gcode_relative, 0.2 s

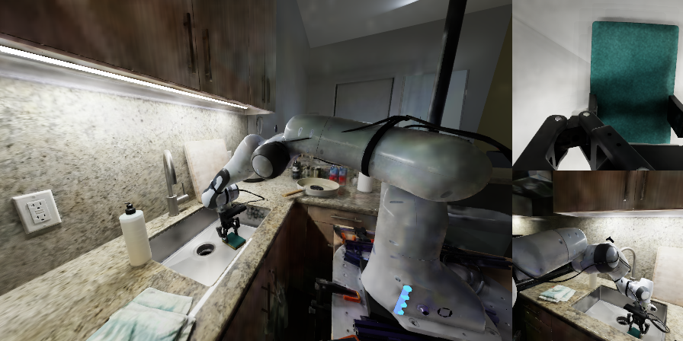R 630 -202 -147, -27 5 -96, 28 96 -3, 65. Camera 163 439 429, 42 -87 -24, -90 -43 -2

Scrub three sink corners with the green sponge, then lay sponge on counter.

G91 G1 X-2.3 Y-1.1 Z1.1 A-0.2 B0.3 C0.0 S25.6
